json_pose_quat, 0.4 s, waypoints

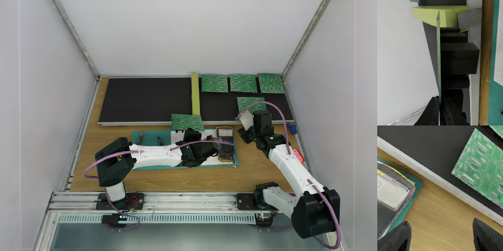R 302 -255 149, 70 6 -72, 45 -82 36, 53. L 279 2 153, 91 9 -40, -41 14 -90, 2. Camera -164 7 950, 51 0 -86, 0 -100 0
{"right": {"position": [0.302, -0.255, 0.149], "rotation": [0.086, 0.879, 0.291, 0.367], "gripper": 0.053}, "left": {"position": [0.279, 0.002, 0.153], "rotation": [0.436, -0.569, 0.614, -0.330], "gripper": 0.002}}

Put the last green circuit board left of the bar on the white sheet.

{"right": {"position": [0.278, -0.234, 0.159], "rotation": [0.007, 0.914, 0.208, 0.348], "gripper": 0.042}, "left": {"position": [0.239, -0.018, 0.151], "rotation": [0.446, -0.594, 0.553, -0.378], "gripper": 0.000}}
